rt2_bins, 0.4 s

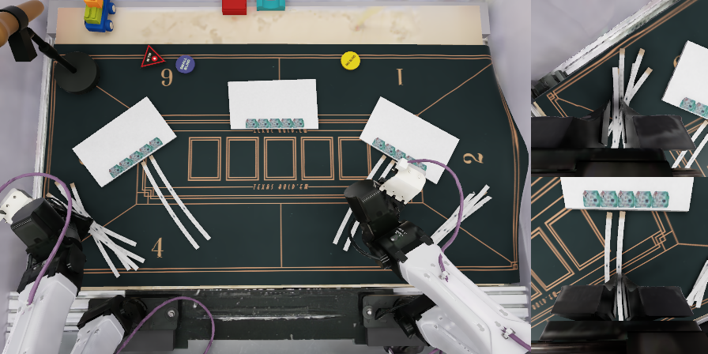R 251 -240 23, 54 -32 -78, -53 -85 -1, 9. L 205 455 26, 34 54 -77, 84 -54 0, 20. Camera 209 17 813, 12 -1 -99, -1 -100 1

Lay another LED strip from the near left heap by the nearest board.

0 128 128 128 128 128 128 251 128 128 128 128 128 128 204
